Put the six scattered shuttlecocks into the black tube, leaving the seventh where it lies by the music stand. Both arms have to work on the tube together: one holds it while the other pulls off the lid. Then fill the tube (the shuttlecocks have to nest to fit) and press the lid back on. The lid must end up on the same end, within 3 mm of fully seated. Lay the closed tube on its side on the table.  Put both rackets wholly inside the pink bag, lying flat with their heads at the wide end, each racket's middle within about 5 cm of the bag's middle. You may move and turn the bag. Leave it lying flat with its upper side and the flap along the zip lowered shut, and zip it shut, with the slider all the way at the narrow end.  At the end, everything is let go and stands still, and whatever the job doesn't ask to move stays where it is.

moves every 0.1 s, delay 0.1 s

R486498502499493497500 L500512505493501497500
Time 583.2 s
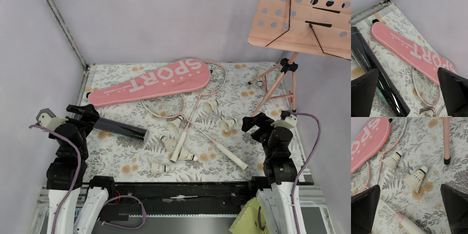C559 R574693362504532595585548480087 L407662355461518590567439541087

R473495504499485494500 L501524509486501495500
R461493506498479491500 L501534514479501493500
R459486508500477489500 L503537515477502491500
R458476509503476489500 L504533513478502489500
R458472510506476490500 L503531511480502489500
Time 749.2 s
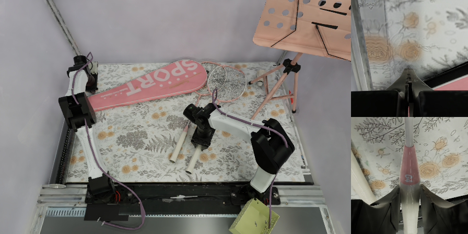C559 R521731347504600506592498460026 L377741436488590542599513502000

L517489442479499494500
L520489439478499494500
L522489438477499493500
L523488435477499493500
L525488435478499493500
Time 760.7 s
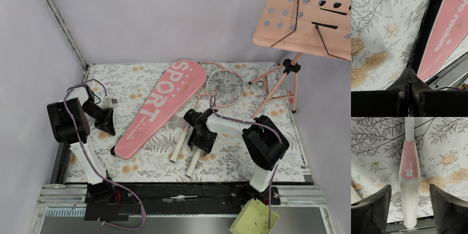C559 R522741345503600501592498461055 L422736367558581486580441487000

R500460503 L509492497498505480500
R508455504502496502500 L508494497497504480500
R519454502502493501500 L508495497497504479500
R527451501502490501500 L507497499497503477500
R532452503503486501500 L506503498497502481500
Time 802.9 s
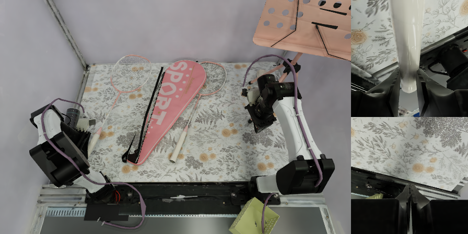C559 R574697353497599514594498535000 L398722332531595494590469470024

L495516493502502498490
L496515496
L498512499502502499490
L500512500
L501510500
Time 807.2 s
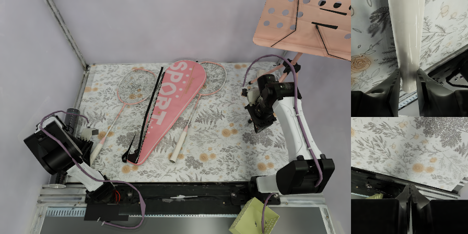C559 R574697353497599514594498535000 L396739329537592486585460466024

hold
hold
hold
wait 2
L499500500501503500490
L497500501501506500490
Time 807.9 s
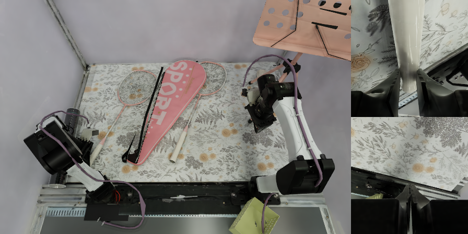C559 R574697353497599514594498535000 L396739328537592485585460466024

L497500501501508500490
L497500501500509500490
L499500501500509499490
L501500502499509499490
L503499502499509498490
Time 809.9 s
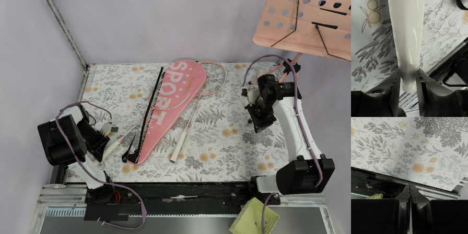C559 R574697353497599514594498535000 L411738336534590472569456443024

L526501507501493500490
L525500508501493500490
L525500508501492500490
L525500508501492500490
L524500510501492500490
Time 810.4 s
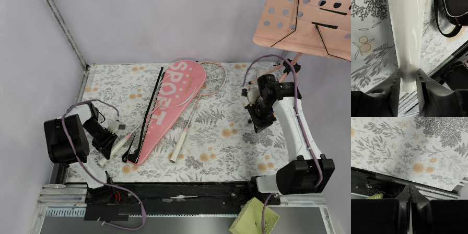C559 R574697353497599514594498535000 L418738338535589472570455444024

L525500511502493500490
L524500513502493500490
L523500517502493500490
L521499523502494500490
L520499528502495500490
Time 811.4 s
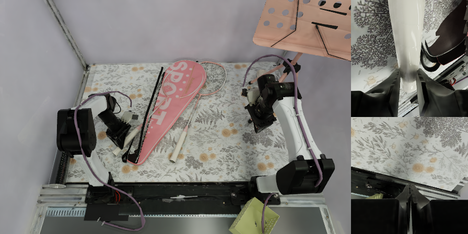C559 R574697353497599514594498535000 L432738351534590474572457446024

L532502507501489498490
L532502500501488498490
L529502495501488498490
L521501495502489499490
L517498495502490500490
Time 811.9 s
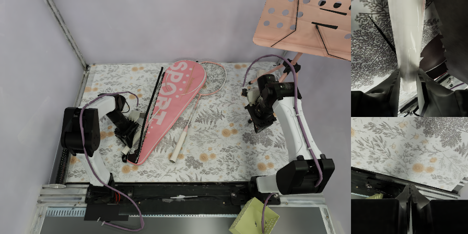C559 R574697353497599514594498535000 L442739352537590475575456451024

L515498497502491499490
L515499497502492499490
L514499497502492499490
L513500497502493499490
L512500497502494499490
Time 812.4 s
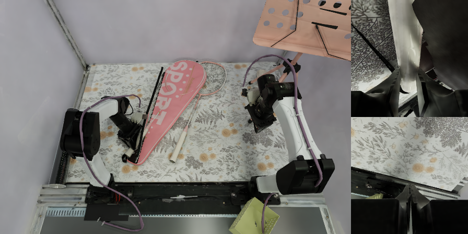C559 R574697353497599514594498535000 L446739350537590477577456454023

L512501497502494499490
L510501498502495499490
L508501499502496498490
L506501501502496498490
L506501501502496498490
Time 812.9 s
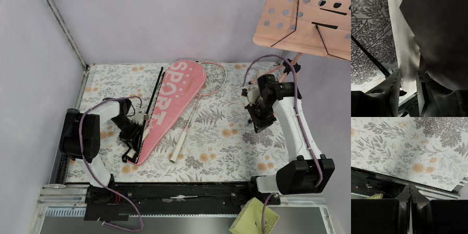C559 R574697353497599514594498535000 L447739349537590478579457456023

L505501501502497498490
L505501501502497498490
L504501501502498499490
L504500502
L503500502
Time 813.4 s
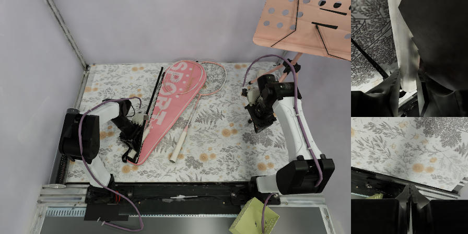C559 R574697353497599514594498535000 L448740348538590480579457458024

L502500503
L501500502
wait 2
R490507509502503501500 L499500501501500499514
R480513518504506503500 L499500502501500499512
R471518526505509503500 L498500502501500499511
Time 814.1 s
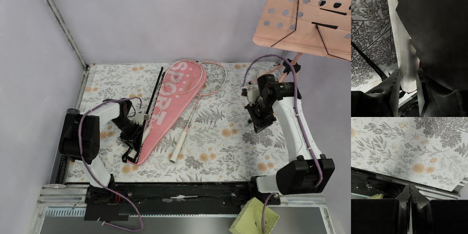C559 R573698353497599515594498534000 L449740349539590481579457458029

R468523532505511504500 L494491503
R467523535506513504500 L489483504
R468523536507514504500 L486477505
R469521538508515504500 L483470507
R470520540508515504500 L483468505
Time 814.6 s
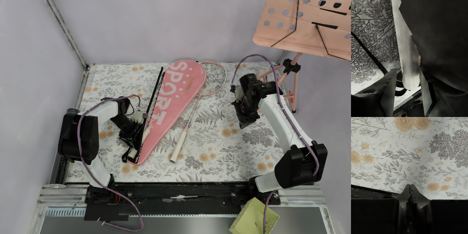C559 R559706363494598520597501525000 L447736351540590483579457457035

R472520541508515504500 L483468502
R473519543508515505500 L484463500497502502500
R474517545509515505500 L484457498497501502500
R475514547510514505500 L485453497497501502500
R476510551511514506500 L490450494496501502500
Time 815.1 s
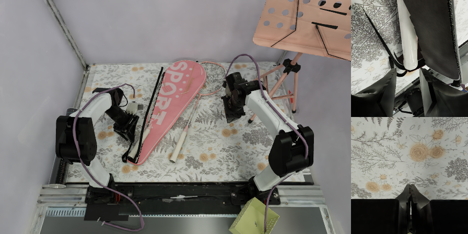C559 R550715375493597525599505511000 L444723355541590485579457456035

R476505556512514506500 L494449491496501503500
R478501558512513507500 L498451489495501503500
R480500559512513507500 L512462486495500505500
R482500558511513507500 L525473484495499506500
R484500557511513507500 L536482483495498507500
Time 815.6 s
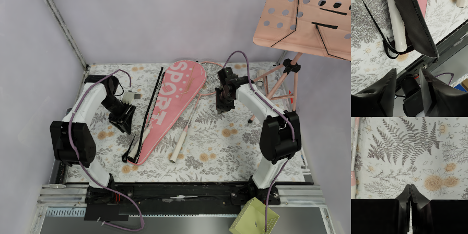C559 R543719391490594533599511498000 L447708355540590485578457455035

R487498558511512507500 L538489486496496508500
R490497558511512508500 L537492491498493508500
R491495559510512508500 L537495494499492508500
R494495560510512508500 L538501499501492508500
R495495560509512508500 L539506502502491508500
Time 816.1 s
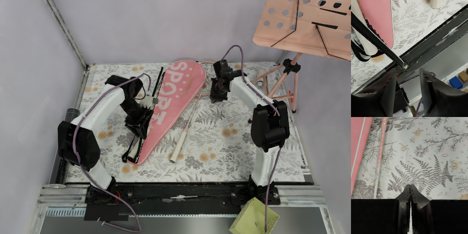C559 R538721407488591540598518488000 L463706348536591479580459456035

R495495558509511509500 L539512504503491508500
R495495557509511509500 L537522506503491507510
R495494557509511509500 L535530508502491506510
R495494554508511509500 L530534509502491506508
R496494542507508507500 L520530509501492506500
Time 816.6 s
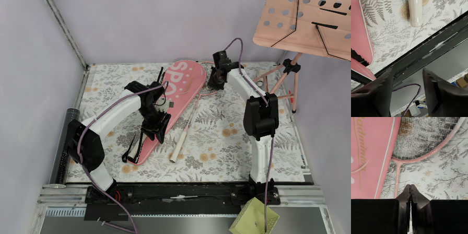C559 R537722426487587548594526478000 L479710346533593483583463459044

R497495534506507507500 L517528509502493505507
R499495528505506506500 L514525509503494505507
R498494530505506506500 L512525508503495505505
R499495527505505505500 L511524507502496505500
R500496522503505504500 L508522507502496505500
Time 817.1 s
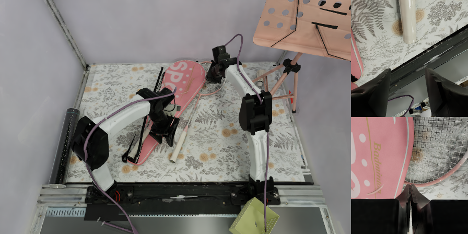C559 R535722439486583554590533473000 L487718346532593485586464462051

R501497517502504504500 L505520508501496505500
R501496516502504504500 L504518507501497505500
R501497515502503503500 L503518507501497505500
R501497514502503503500 L503518506501497505500
R501498515503503503500 L502518505501497505500
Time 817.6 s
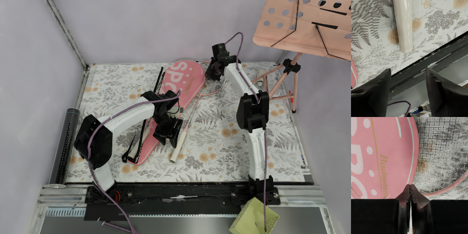C559 R535722443485582555589535471000 L490721346533594486586465464051

R501498511502503503500 L500516505501498505500
R502497509502502502500 L498514506501498505500
R502496508502502502500 L497512506501498505500
R503495508502502502500 L496511506501498505500
R503496507502502502500 L496511506501498505500
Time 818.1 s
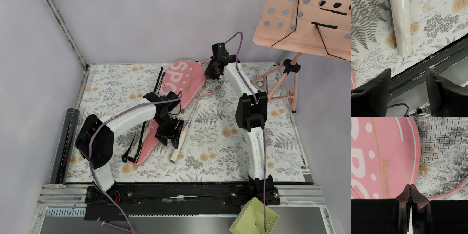C559 R534722444485582555588536470000 L491722346533594487587465465051

R502496507502501502500 L495511505501499505500
R502497506 L496510505501499505500
R501497505 L497507503501499503500
R499498503 L498503502
R498499501
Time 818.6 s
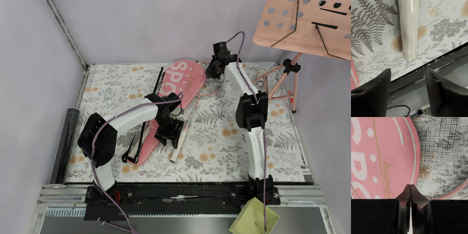C559 R535722445485581556587538469000 L490725347529595488588469465051

R498499501
L501498500
L501498500
L500498500
L500498500
L501498500
L500498500
L501498500
L500498500
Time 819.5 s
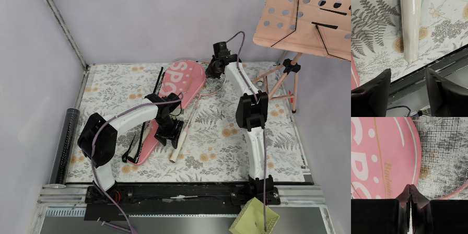C559 R535721446485581557587538469000 L490726347528595488589469465051

L501498499
R500516501 L505510497
R501531502 L511523495
R502542502 L513531493
R502544498 L515534494500500499494
R502535500 L514534498500499499494
R502522501 L513531500500498499492
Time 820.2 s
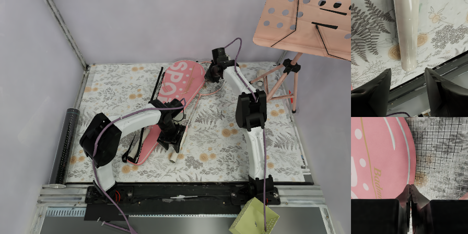C559 R535732446485581557587538469000 L493734344529595488588469465046

R502513500 L511528501
R503509499 L509519501
R503509496 L506513501
R504510494 L503508501
R504511493497500499500 L502507500
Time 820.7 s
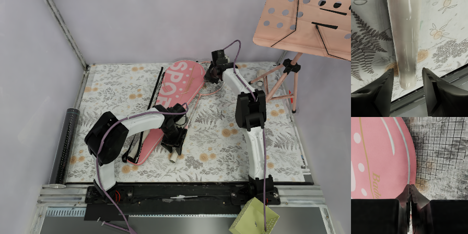C559 R534733448484579559587540470000 L495739345530595489588468466042

R504509494497500499500 L500507499
R503503497 L500507498
R503499499 L499505498499501502460
R502499499 L500502498500501501460
L500500499500501501472
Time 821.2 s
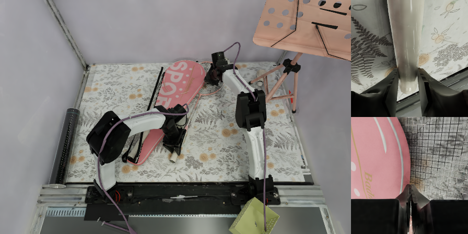C559 R535736447485581557587539469000 L495741345530595489589468466026

R500498500 L499500499500500500477
R500497500 L499500499500500500477
R500497500 L499500499500500501477
R500497500
R500497500
R500497500 L502499491499503501490
R500498500 L506499482498505501490
R500497500 L508498474498507501490
R500497500 L508498469498509501490
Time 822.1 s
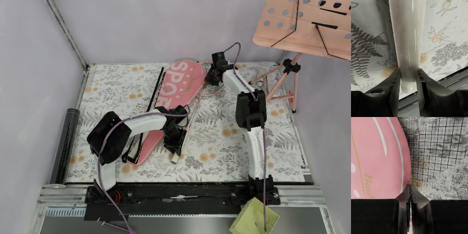C559 R536736446485581557587538469000 L498741342529595488588469464024

R499497500 L504498478498506501490
R499497500 L502498479498506501490
R499497501 L501498481499505501490
R499497501 L501498480499505501490
R499497501 L499498484499505501490
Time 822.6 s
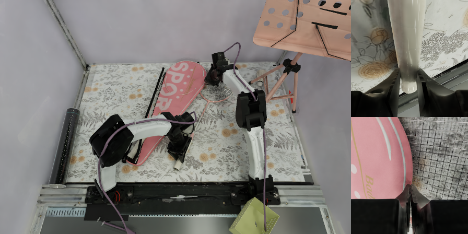C559 R536736446485581556587538469000 L501741334527595484585469458024

R499497501 L499497486499504500490
R499497501 L498497489500503500490
R499497501 L499497488500504500490
R499497501 L499497486500504500490
R499497501 L500497488500504500490
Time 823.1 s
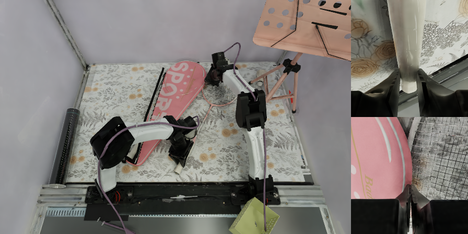C559 R536737446485581556587538469000 L501741330526595483584469456024

R499497501 L500497489500504500490
R499497501 L499496493
R499497501 L498496496
R499497501 L497496499
R499497501 L497496500
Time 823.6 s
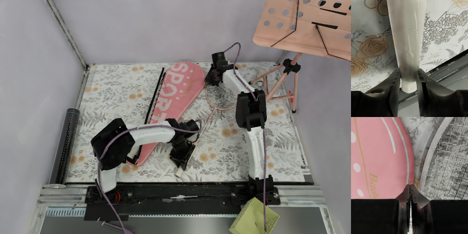C559 R536737446485581556587538469000 L502741327525595482583469453024

R499497501 L497496500
R500497501 L497496500
R500497501 L497496500
R500498501 L497496500
R500498501 L498497501
R500497501 L500497501
R500498501 L501497502
R500498501 L502498502
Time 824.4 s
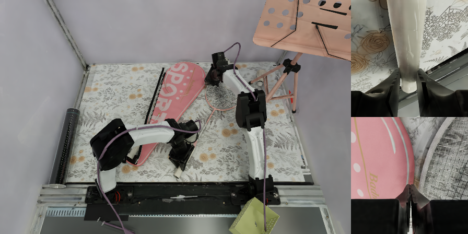C559 R536737446485581556587538469000 L501741326524595481583470453024

R500498501 L502498503
R500498501 L503498503
R499498501 L503498502
R502483499 L503498502
R506469497 L503498502
R508456495 L503499502
R510453483499498498500 L503499502
